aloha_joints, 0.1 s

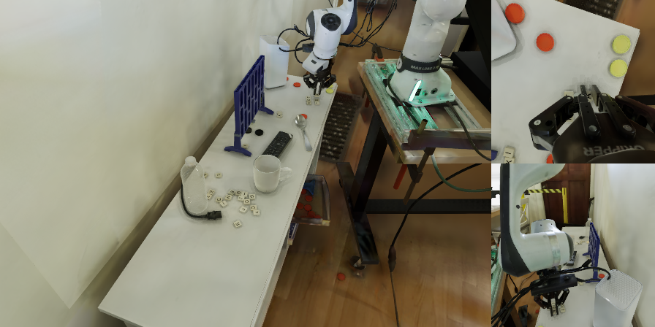R joints -18 37 -17 -140 -127 175 10, 273 -197 27, -2 -25 -97, -100 5 1, 17. Camera 566 1070 825, 1 -72 -69, -100 0 -1
[-0.311, 0.652, -0.290, -2.449, -2.224, 3.047, 0.180, 0.19]

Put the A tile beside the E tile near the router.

[-0.334, 0.677, -0.258, -2.431, -2.245, 3.025, 0.203, 0.00]
